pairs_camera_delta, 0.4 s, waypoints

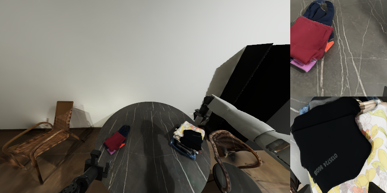R 469 218 723, -22 91 35, -56 -41 72, 52. L -250 388 498, 14 6 99, 99 9 -14, 89. Base. Camera 870, 0 -87 -49

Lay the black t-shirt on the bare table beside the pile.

R: position x=+0 y=+1 z=+0 rotation rx=+0.2 ry=-0.3 rz=-0.2 grip=-1 | L: position x=+0 y=+0 z=+0 rotation rx=-0.2 ry=+0.0 rz=-0.6 | base forward=+20 left=+0 turn_left=+0.0
